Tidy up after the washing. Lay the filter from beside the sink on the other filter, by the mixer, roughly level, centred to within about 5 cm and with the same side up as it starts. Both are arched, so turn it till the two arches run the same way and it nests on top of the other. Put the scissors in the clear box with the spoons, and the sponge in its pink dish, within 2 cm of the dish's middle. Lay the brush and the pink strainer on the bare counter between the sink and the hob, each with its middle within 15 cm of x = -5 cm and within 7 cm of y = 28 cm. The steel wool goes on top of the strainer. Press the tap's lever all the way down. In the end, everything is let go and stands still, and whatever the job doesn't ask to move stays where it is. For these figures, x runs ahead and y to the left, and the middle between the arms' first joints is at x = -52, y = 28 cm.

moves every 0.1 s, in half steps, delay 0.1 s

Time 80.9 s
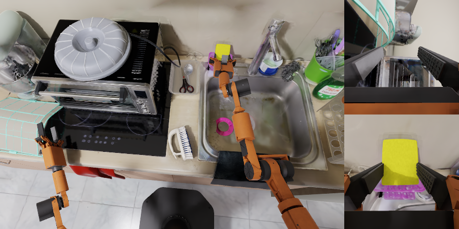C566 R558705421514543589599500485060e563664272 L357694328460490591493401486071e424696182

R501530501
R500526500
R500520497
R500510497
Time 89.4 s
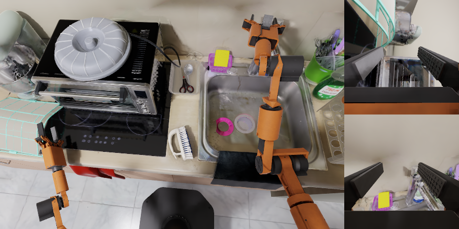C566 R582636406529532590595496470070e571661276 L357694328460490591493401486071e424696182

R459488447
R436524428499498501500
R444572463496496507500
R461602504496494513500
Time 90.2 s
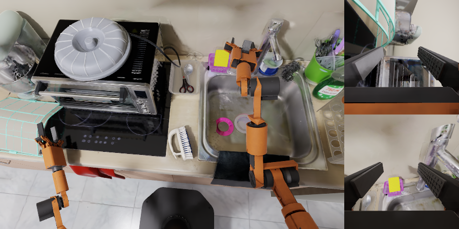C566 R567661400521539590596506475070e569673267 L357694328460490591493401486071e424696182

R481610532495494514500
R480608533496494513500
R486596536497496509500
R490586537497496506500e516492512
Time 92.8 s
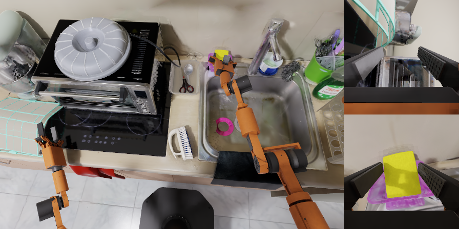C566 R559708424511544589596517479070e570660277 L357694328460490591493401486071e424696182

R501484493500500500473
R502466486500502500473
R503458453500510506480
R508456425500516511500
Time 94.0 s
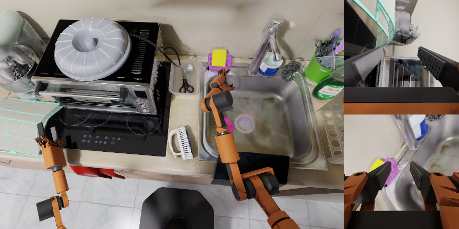C566 R564702386548552571546554430041e553675258 L357694328460490591493401486071e424696182

R512520426505550532500e492488509
R513518427505550532500e503488514
R515522429504550531500
R513528427504552531500
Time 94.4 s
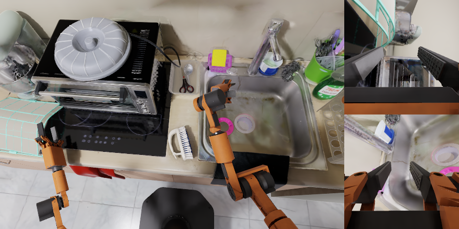C566 R566707370558563552500563423041e550673259 L357694328460490591493401486071e424696182

R515532426505552532500
R515534426505550532500e521508506
R516542427505550532500e534516505
R520550426504550534500
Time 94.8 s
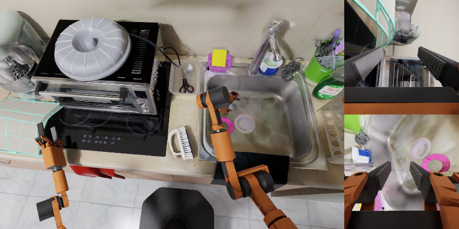C566 R569714354557576532455561435041e549673259 L357694328460490591493401486071e424696182

R522562424504550534500
R523572423504552534500
R520582429504546528500e530542468
R518586434504538525500e531544461
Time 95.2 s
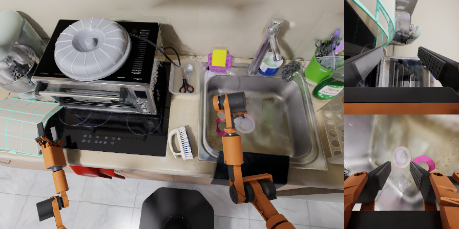C566 R573727339545588515421547462041e553678255 L357694328460490591493401486071e424696182

R514582453502520516500
R506578470499506504500
R502544486
R500512494
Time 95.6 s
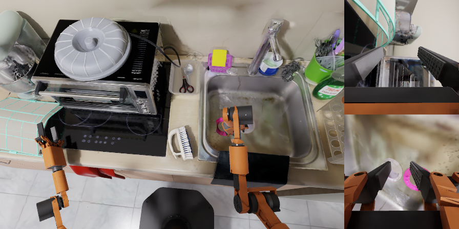C566 R575743330539592510412540474041e557685248 L357694328460490591493401486071e424696182

hold
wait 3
R492528509501502499500
R482558516501506499500
R488556510
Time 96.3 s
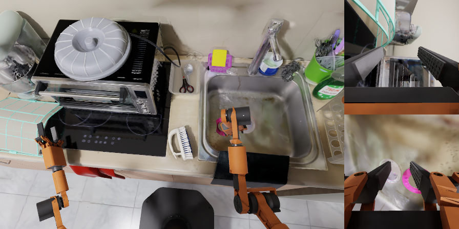C566 R575748331539591510412540476041e557685248 L357694328460490591493401486071e424696182

R496548504
R499526501
R499506499
hold
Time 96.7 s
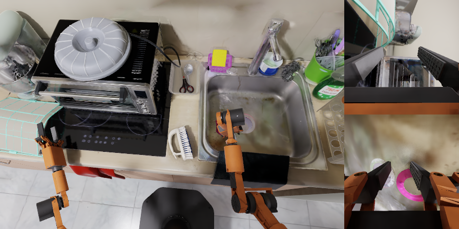C566 R574756332540591510412541476041e555684248 L357694328460490591493401486071e424696182

hold
R500502500
R500504500
hold
R500502500
R500504500
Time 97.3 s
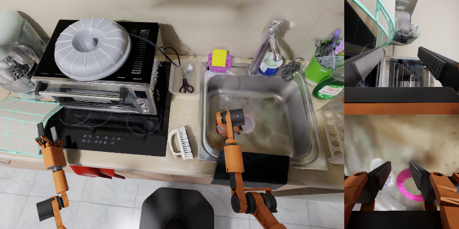C566 R574756332540591510412541477041e554683248 L357694328460490591493401486071e424696182

R500500500
R500500500
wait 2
R498498496
R498496493500500503500
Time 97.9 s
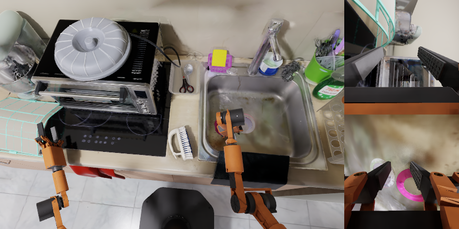C566 R574756332540591510412541477041e554683248 L357694328460490591493401486071e424696182

R498500493497498506500
R498504490497498506500
R498502493
hold
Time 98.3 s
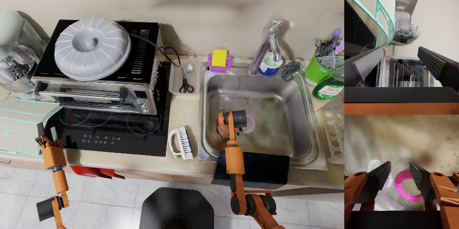C566 R573756331537593509411538475041e554684246 L357694328460490591493401486071e424696182

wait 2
R500502500
R500504500
hold
R500502500
R500504500
hold
R500504500
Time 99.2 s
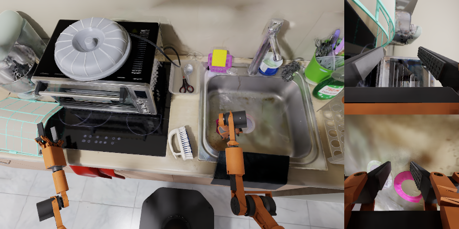C566 R573757330536593509411538475041e554685246 L357694328460490591493401486071e424696182

R500504500
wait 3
R499498499
R500496497
hold
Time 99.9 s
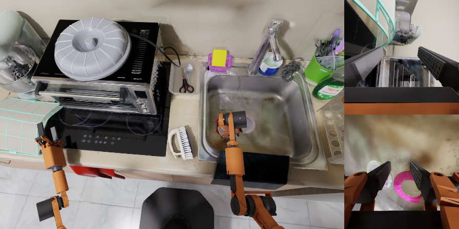C566 R573757330536593509411538475041e554685246 L357694328460490591493401486071e424696182

hold
hold
R499500518
R498498537
R492496550
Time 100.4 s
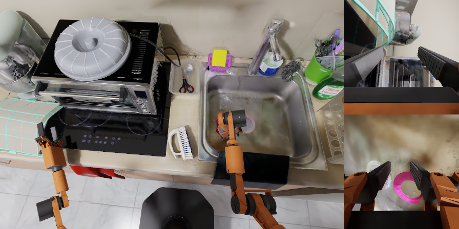C566 R573757330537593507411537474042e554684247 L357694328460490591493401486071e424696182

R500500500500500500500
R500500500500500500500
R501490487
R504492479
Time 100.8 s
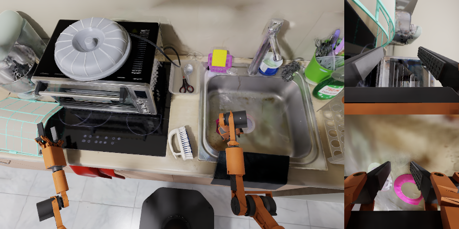C566 R574756327537593507411537473042e554685246 L357694328460490591493401486071e424696182

R501498487
R501502496
hold
hold
